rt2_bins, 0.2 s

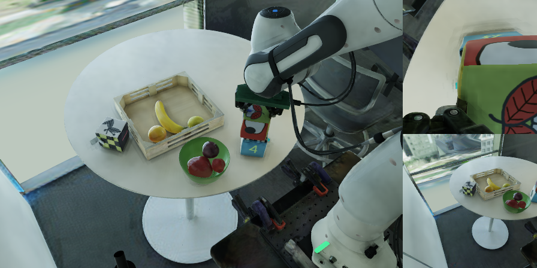R 385 -28 159, -1 0 -100, 76 65 -1, 70. Camera -72 493 879, 53 -37 -76, -57 -82 0

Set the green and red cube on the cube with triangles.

0 127 125 124 128 128 129 166
